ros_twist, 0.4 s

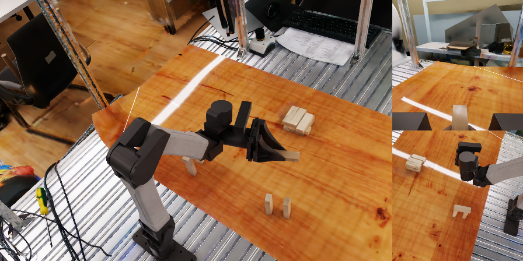R 366 -161 135, 37 -92 -11, -93 -38 0, 21. Camera -165 -516 1002, 41 53 -74, 63 -76 -19

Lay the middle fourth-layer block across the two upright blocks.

twist: {linear: {x: -0.107, y: -0.035, z: -0.005}, angular: {x: 0.00, y: 0.00, z: -0.06}}
gripper: {position: 0.014}
